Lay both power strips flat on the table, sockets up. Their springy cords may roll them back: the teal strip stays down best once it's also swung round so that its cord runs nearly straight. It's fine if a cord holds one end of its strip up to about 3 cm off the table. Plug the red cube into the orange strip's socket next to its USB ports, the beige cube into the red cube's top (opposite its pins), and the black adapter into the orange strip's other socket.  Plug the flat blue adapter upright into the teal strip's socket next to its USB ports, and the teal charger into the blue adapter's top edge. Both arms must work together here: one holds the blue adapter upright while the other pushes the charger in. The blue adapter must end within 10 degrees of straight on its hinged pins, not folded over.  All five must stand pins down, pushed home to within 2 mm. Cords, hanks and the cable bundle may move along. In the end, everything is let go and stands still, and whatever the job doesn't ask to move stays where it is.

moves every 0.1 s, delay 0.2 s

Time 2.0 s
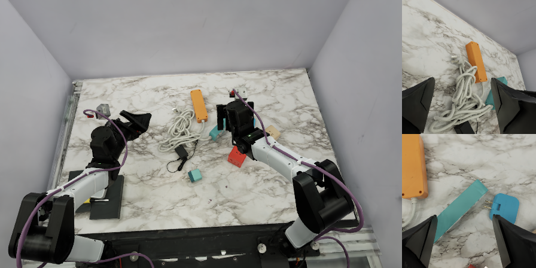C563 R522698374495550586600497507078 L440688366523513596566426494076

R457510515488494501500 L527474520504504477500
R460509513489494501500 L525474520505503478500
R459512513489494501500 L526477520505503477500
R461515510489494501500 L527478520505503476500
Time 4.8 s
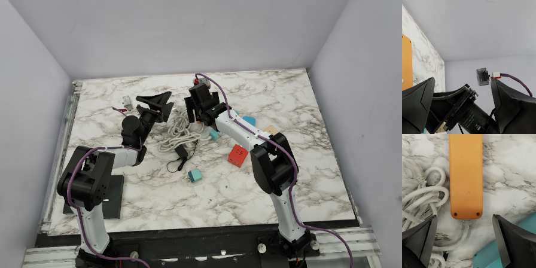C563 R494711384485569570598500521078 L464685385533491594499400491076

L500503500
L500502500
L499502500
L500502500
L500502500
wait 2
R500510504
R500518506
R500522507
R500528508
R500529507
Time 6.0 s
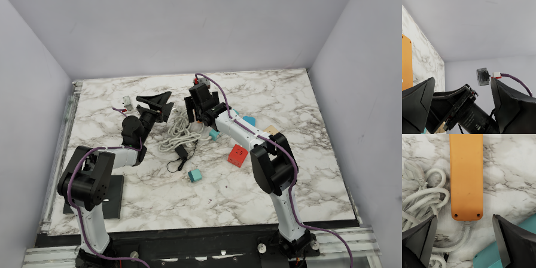C563 R493711385484568571598500521078 L464685385533491594499400491076

R500527506
R501522506
R501517506
R501515506501500500489
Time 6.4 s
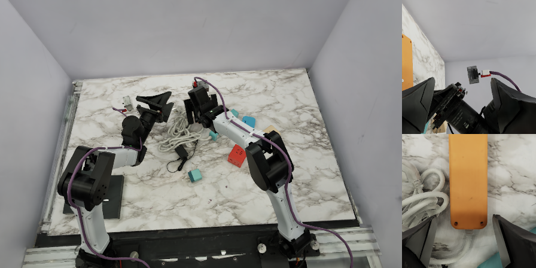C563 R492717386484569570598500521078 L464685385533492594499400492076

R502515506500500500489
R502517506500500500492
R503517505
R503515504
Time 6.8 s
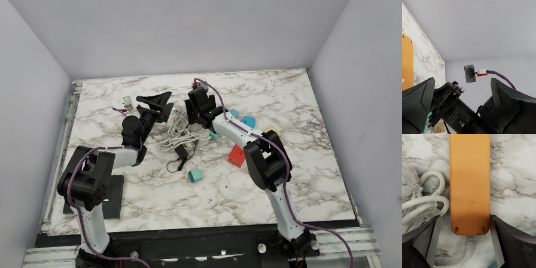C563 R492719387484568571598501521067 L464685385533492594499400492076

R502512503
R502510502
R502509502
R502509502
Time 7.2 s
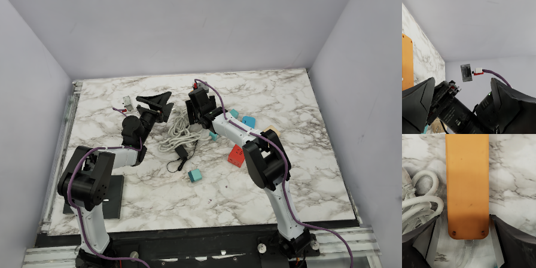C563 R492721388484569571598501521067 L464685385533492594499400492076

R502509502
R502507501
R501504500
hold
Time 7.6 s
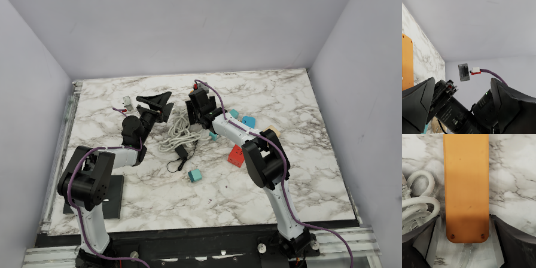C563 R493723389484569571598501521067 L464685385533492594499400492076

R500498500
hold
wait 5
R500499499500500500460
R500499499500500500460
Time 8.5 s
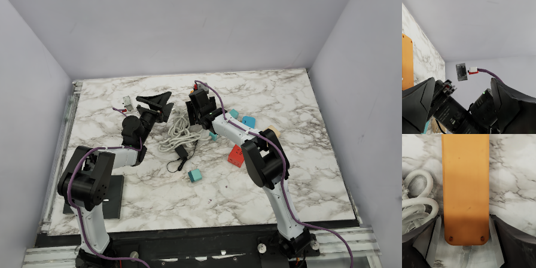C563 R493723389484569571598500521067 L464685385533492594499400492076

R500499499500500500460
R500498499500500500460
R500499499500500500460
R500499500500500500460
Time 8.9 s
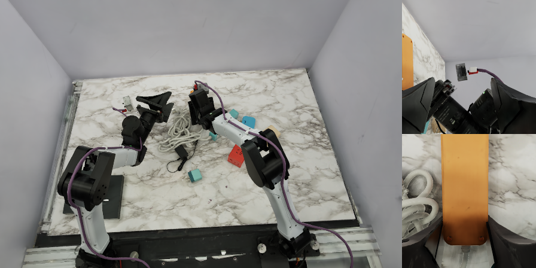C563 R493723389484569571598500521050 L464685385533492594499400492076

R500483499 L510505500
R500469499 L520510501
R500457499500500501490 L528513501
R499450499501502508490 L536512502
R496445502504504516490 L538507504504499499500
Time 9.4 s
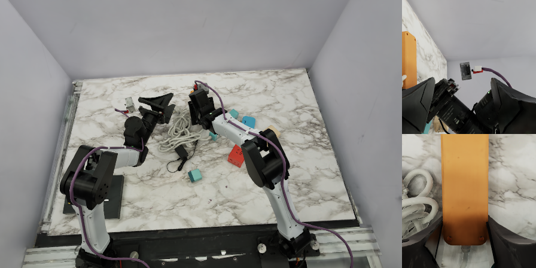C563 R493723388485570570598500521050 L467689385534495594500400494076

R494447505507504517490 L527500506505498499500
R493448507508506522490 L514494505505497499500
R490451509509507526490 L501489505505496499500
R488451510509507530490 L497484505506496499500
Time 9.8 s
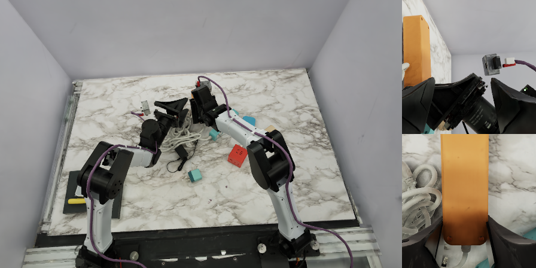C563 R494717386481571568598506520050 L479696384536497593500400497076

R487447511510508533490 L497485505506497499500
R484442513511507534490 L498485504505498499500
R481439514512506536490 L498486504505498499500
R480437514513505536490 L499488503504499500500
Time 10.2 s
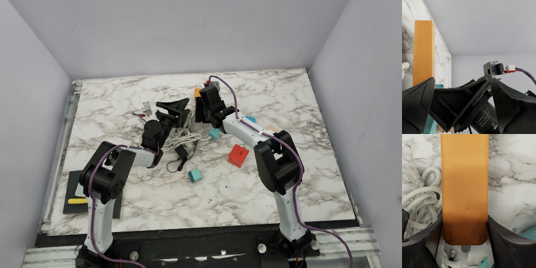C563 R495715384474568568596525512050 L480696385535496594500400496076

R480436514513504537490 L499491502503499500500
R480435513513503537490 L499495500
R479433514513502538490 L499497500
R479433513513500539490
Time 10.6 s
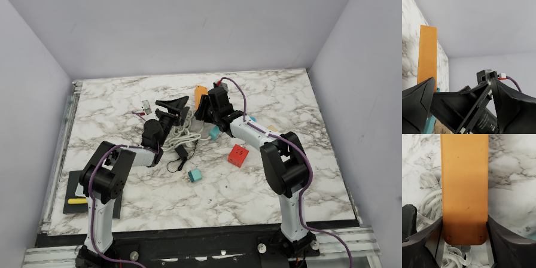C563 R493712384463560571588547506050 L479693386533493594500400493076

R479432512513499539490
R479432511513498539490
R478430510513497539490
R478431510513495539490
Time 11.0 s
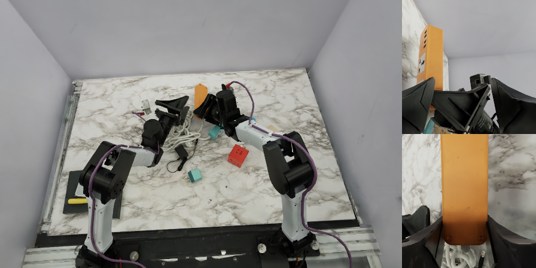C563 R492709385452550572573568501050 L479693386533492594500400492076

R479434509513494539490
R480440507512492538490
R482450505510491537490
R484460504508489536490
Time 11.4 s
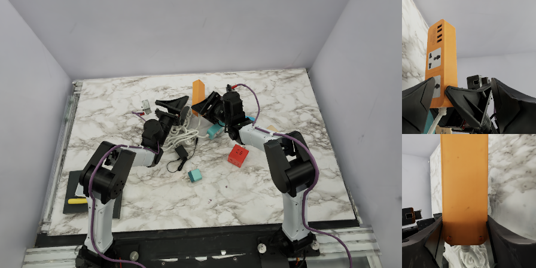C563 R489702385440534573551586503050 L479693386533492594500400492076

R485463502507488535490
R485462499507486535490
R485460497507484534490
R487457498509487527490
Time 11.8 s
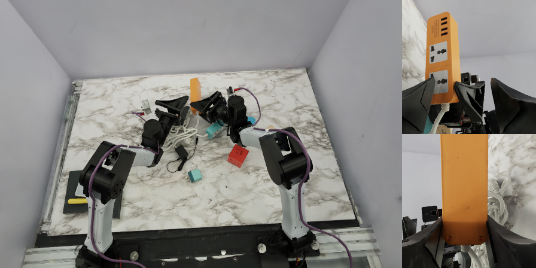C563 R486701386430518569526597502050 L479693386533492594500400492076

R489454499510490520490
R491449501512493514490
R492449503514495511490
R493453504513496509490
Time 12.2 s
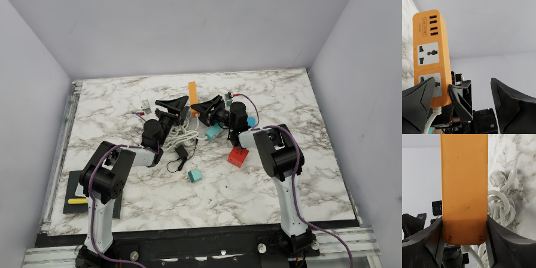C563 R485703385423508563508600497050 L479693386533492594500400492076

R494457504512497508490
R496462504511498507490
R497472502509499505490
R499481501506500503490
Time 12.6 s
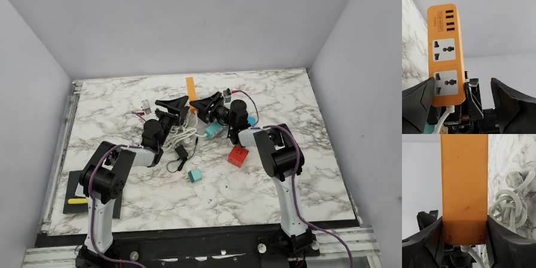C563 R483697386421501561503600502050 L479693386533492594500400492076

R499488501504501502490 L501503499
R500493501 L501504499
R500497501 L501504499
L501504499
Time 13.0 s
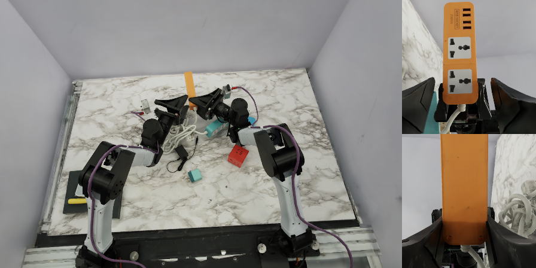C563 R483691386420494560498600508050 L479692386532492594500400491076

L501503499
L501503499
L505503511
L509503520
L511502527
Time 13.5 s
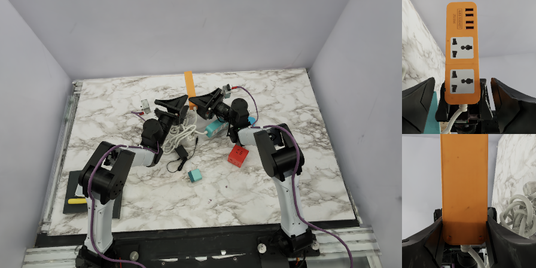C563 R483691386420493560498600509050 L479692386532492594500400492076

L509506522
L507513518497501501500
L506513516497501501500
L507511517
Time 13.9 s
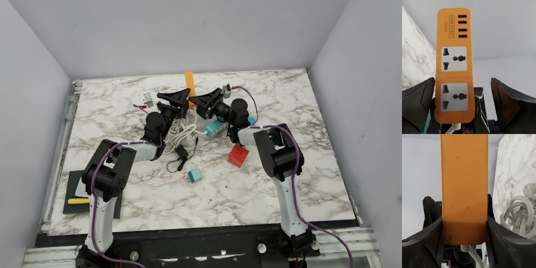C563 R483691386421493561498600509050 L481689392532490594499400490076

L506512516
L504513513
L504513512498501500490
L504512512498501500490
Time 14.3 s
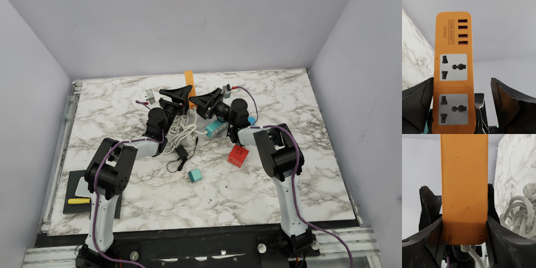C563 R483691386421493561498600509050 L483689396533491594500400491076

L504511513499500500492
L504507512
L502507509
L501508507
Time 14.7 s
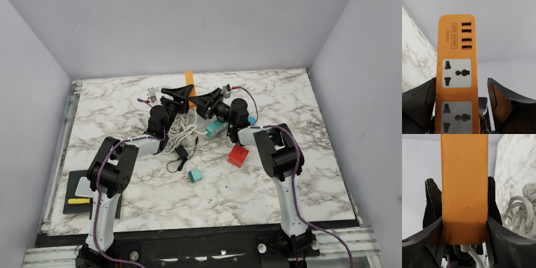C563 R483691386421494561498600508050 L484690398533493594500400492067

L500508505
L500508505
L500508505
L500508505
L500508504
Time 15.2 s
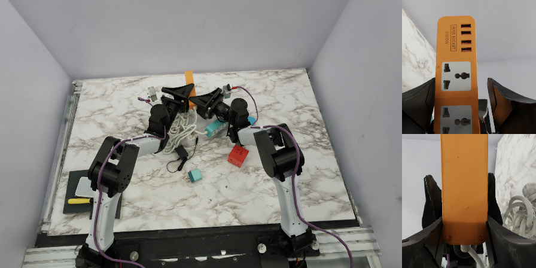C563 R483691386421494561498600508050 L484690399533492594500400492067

L499506503
L499501501
L499496501
L499495501
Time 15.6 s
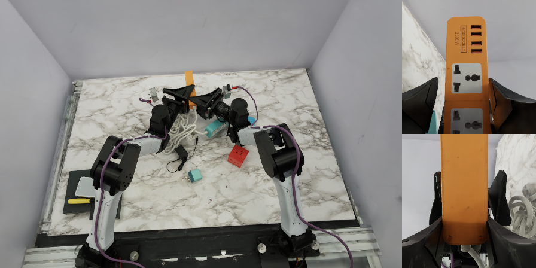C563 R483691386421494561498600508050 L485693400533494594501400493067

L500495500
L500496500
L500497499
L500497499
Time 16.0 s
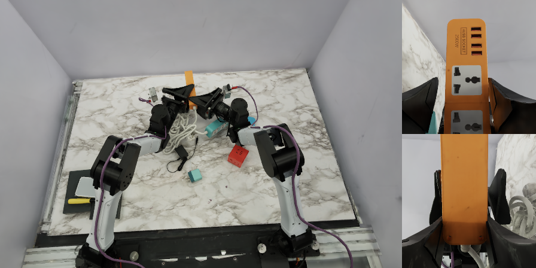C563 R483691386421494561498600508050 L484693400533493594500400493067

L500498499
hold
hold
hold
hold
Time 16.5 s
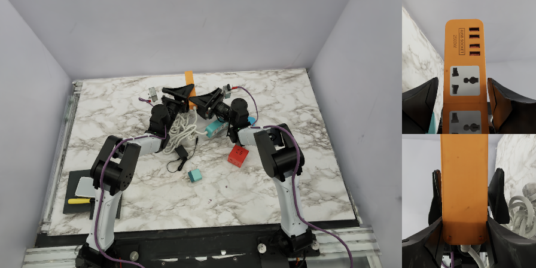C563 R483691386421494561498600508050 L484692400533493594500400492067

hold
L500500500500501500460
L500500500500501500460
L500500500500500500460
L500501500499500500460
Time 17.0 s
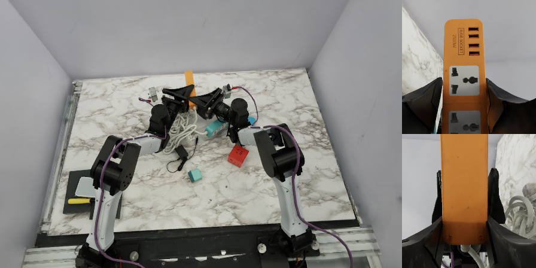C563 R483691386421494561498600508050 L484692400533492594500400492053

L500501500499500500460
L500501500499500500460
hold
hold
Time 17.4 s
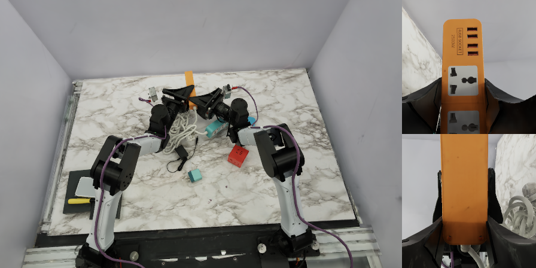C563 R483691386421494561499600508050 L484692400533492594499400492050

R500499500501500500523
R500499500501499500523
R500500500501499500522
R500505501 L500497499
R500507501 L500497499
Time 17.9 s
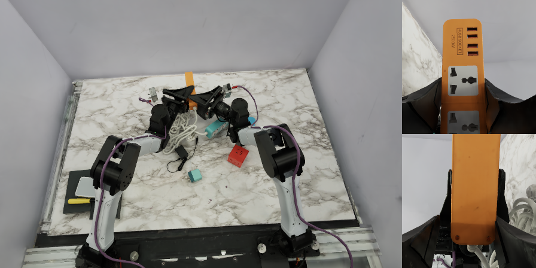C563 R483689386421492561498599510071 L484693400533494594500400493050

R500506501 L500497500
R500506501 L500497499
R509507494 L500497499
R517508487 L500497499
R526509480 L500497500
R531509477 L499497500
R535497480 L505495505502500507490
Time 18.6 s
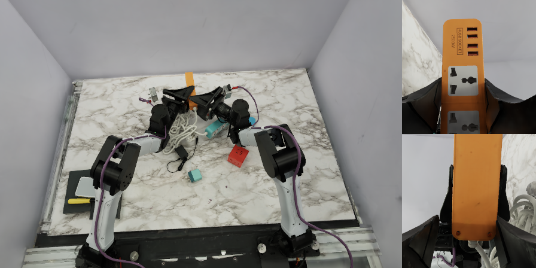C563 R484690384420492559498599511072 L484694400534494594500400494050

R534486481 L511495511503499514490
R526485485 L512495512503499515490
R525489485497500499500 L517489515504500518490
R525500484495500499500 L518489517504500521490
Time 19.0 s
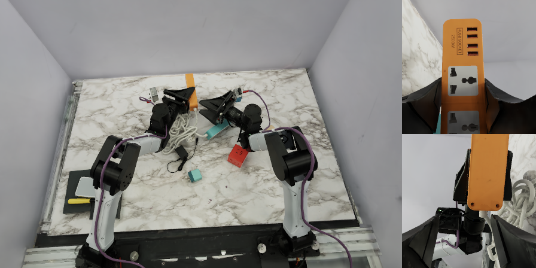C563 R494686378420491560498599512072 L485696401534499594507400496050

R528519482491500498500 L522493517504500525490
R529527482491500499500 L524496516503501527490
R531536484492500499500 L524503513503501528490
R532541483493500499500 L521509512501501529490
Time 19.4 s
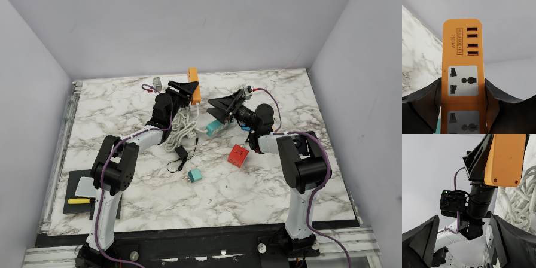C563 R502680374420489559498599515072 L488693406535503594525403494050

R523537486494500500500 L515510509501500523490
R514532490493500500500 L513510508501501523490
R505529495492499500500 L512509508502501524490
R501529496491499500500 L514509508503502527490
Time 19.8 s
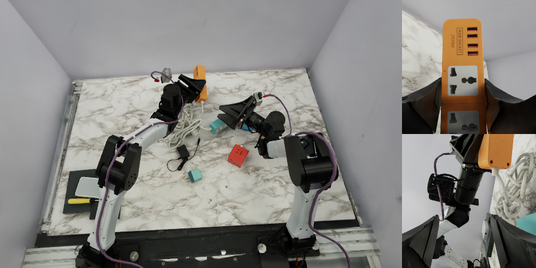C563 R511684370421489560498599517072 L493695409536512592547412493050

R501530498490500500500 L515509507504503528490
R502531499489501500500 L515512505504504529490
R502532500488501500500 L513514504503504530490
R502529500488501500500 L510518503503505530490
